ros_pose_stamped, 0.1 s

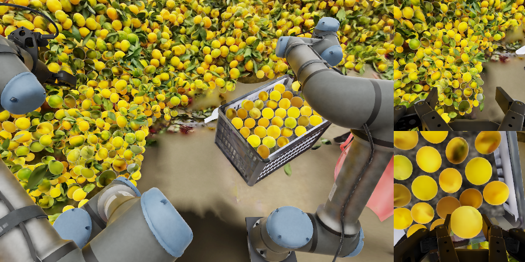R 648 -542 346, 0 0 -100, 96 27 0, 48. L 378 377 601, 47 -2 -88, 0 -100 2, 87. Camera -154 -26 1125, 57 -3 -82, -2 -100 2
right_pose: {position: {x: 0.6484, y: -0.5417, z: 0.3462}, orientation: {x: 0.603, y: 0.798, z: -0.001, w: 0.001}}
right_gripper: {position: 0.0483}
left_pose: {position: {x: 0.3778, y: 0.3772, z: 0.6014}, orientation: {x: 0.970, y: 0.002, z: 0.242, w: 0.011}}
left_gripper: {position: 0.0875}

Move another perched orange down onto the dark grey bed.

right_pose: {position: {x: 0.6698, y: -0.5849, z: 0.3350}, orientation: {x: 0.603, y: 0.798, z: -0.003, w: 0.000}}
right_gripper: {position: 0.0294}
left_gripper: {position: 0.0876}
